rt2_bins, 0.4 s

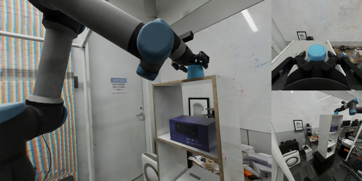R 683 -191 353, 93 4 -38, 4 -100 0, 85. Camera 142 -458 254, 57 82 3, 82 -57 -7

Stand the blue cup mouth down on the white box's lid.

0 128 127 128 128 128 130 124
